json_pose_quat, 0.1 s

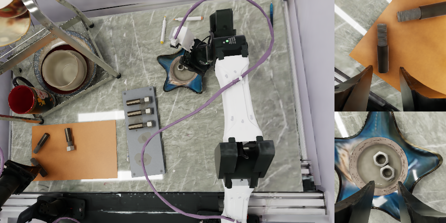R 540 -176 63, 20 66 -72, 96 -29 0, 40. L 133 402 60, 36 34 -87, 73 -69 4, 45. Camera 304 -194 707, 10 15 -98, 3 -99 -14
{"right": {"position": [0.540, -0.176, 0.063], "rotation": [0.223, -0.745, -0.553, -0.299], "gripper": 0.040}, "left": {"position": [0.133, 0.402, 0.060], "rotation": [0.084, -0.886, -0.387, -0.242], "gripper": 0.045}}

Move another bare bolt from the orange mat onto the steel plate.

{"right": {"gripper": 0.039}, "left": {"position": [0.129, 0.407, 0.056], "rotation": [0.098, -0.884, -0.392, -0.236]}}
